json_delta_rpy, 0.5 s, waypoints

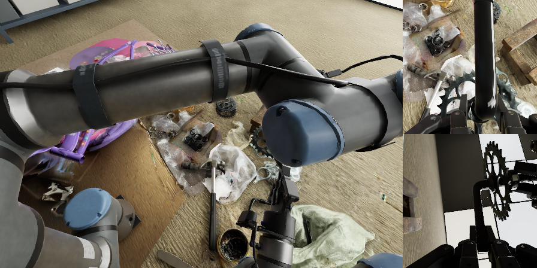R 445 -28 295, 88 46 14, -7 -15 99, 13. L 479 52 376, 25 43 -87, 90 -44 4, 32. Camera 135 -7 779, 40 39 -83, 71 -71 1

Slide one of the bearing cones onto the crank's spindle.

{"right": {"position": {"x": 0.0, "y": 0.0, "z": 0.1}, "grip": 0.00}, "left": {"position": {"x": 0.0, "y": -1.1, "z": -18.2}, "rotation": {"roll": 0.0, "pitch": 0.0, "yaw": -0.1}, "grip": 0.00}}
